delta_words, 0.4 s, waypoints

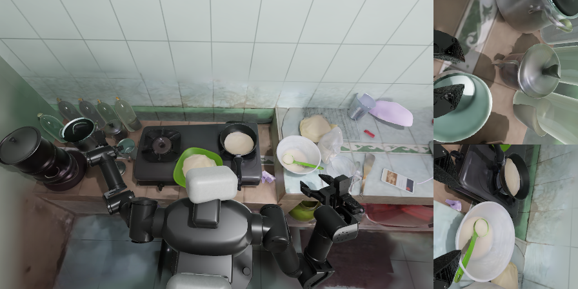R 424 1008 372, -28 57 77, 94 1 33, 92. L -631 1290 668, -10 81 57, 96 -9 28, 33. Camera 1395, 0 88 48, 100 0 0

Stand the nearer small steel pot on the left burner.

L left 1 down 10 away 7 tipnear 1 close 33
